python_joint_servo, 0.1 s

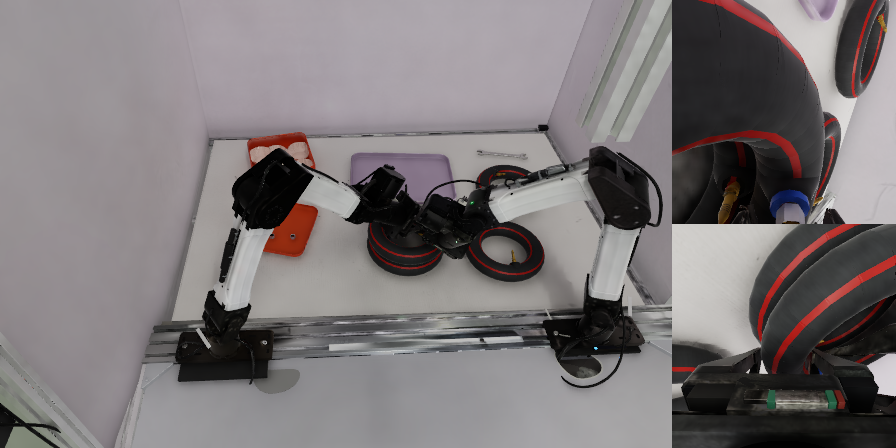R joints 65 100 62 -31 32 92, 236 -97 71, 59 5 -81, 41 84 35, 43. L joints -55 114 70 9 10 -87, 288 -61 93, 32 -75 -58, 28 -51 82, 31. Camera -560 187 939, 71 -3 -71, -4 -100 0
right.servo_j([1.138, 1.747, 1.086, -0.546, 0.551, 1.610])
right.gripper.move(0.043)
left.servo_j([-0.959, 1.996, 1.218, 0.165, 0.168, -1.510])
left.gripper.move(0.031)

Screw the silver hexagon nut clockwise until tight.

right.servo_j([1.135, 1.749, 1.089, -0.555, 0.532, 1.598])
right.gripper.move(0.032)
left.servo_j([-0.964, 2.000, 1.224, 0.157, 0.163, -1.505])
left.gripper.move(0.024)
